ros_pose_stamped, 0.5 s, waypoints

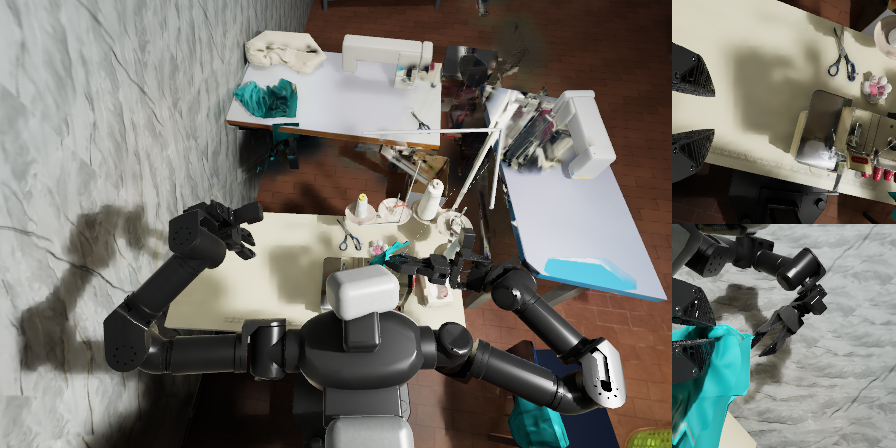R 232 -92 503, 18 98 0, 75 -13 -65, 9. L 307 312 438, 5 -28 -96, -98 -18 0, 29. Camera -128 49 1408, 47 0 -88, -2 -100 -1
right_pose: {position: {x: 0.2317, y: -0.0917, z: 0.5034}, orientation: {x: -0.665, y: -0.236, z: -0.352, w: 0.614}}
right_gripper: {position: 0.0092}
left_pose: {position: {x: 0.3069, y: 0.3117, z: 0.4376}, orientation: {x: 0.761, y: -0.633, z: 0.111, w: 0.093}}
left_gripper: {position: 0.0294}

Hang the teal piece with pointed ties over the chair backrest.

right_pose: {position: {x: 0.2179, y: -0.2125, z: 0.5064}, orientation: {x: -0.752, y: -0.148, z: -0.365, w: 0.529}}
right_gripper: {position: 0.0000}
left_pose: {position: {x: 0.3072, y: 0.3155, z: 0.4329}, orientation: {x: 0.757, y: -0.635, z: 0.116, w: 0.100}}
left_gripper: {position: 0.0304}
